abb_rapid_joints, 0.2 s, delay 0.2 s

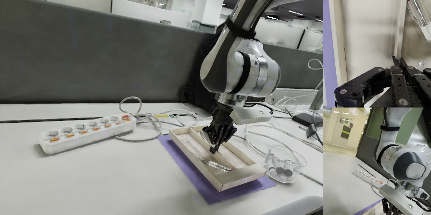R joints -11 28 -4 -136 9 164 -25, 470 -143 42, -1 -1 -100, -2 100 -1, 5. Camera 69 318 382, 80 -47 -37, -44 -88 17
MoveAbsJ [-11.2,27.9,-3.8,-136.1,9.3,164.2,-25.4], vmax, fine, tool0;
g_MoveTo 5.2;

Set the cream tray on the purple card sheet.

MoveAbsJ [-11.8,30.1,-3.1,-134.5,10.1,165.2,-25.5], vmax, fine, tool0;
g_MoveTo 0.5;
